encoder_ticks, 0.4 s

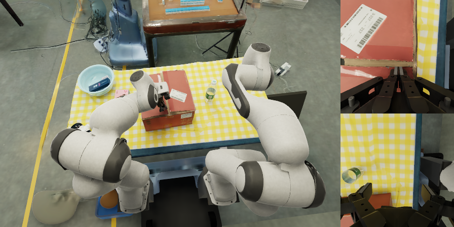R joints -5 -39 -7 -147 -5 106 37, 328 -333 344, -3 0 -100, -100 2 3, 85. L joints -17 -19 -7 -154 -33 141 39, 377 39 217, 4 -34 -94, -99 -12 1, 1. Camera -194 36 1192, 48 -2 -88, -8 -100 -1
1985,1605,1967,377,1991,3260,2467,85,1860,1837,1965,296,1677,3657,2491,1

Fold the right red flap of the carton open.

1985,1605,1967,377,1991,3262,2467,85,1846,1873,1943,310,1668,3686,2483,0
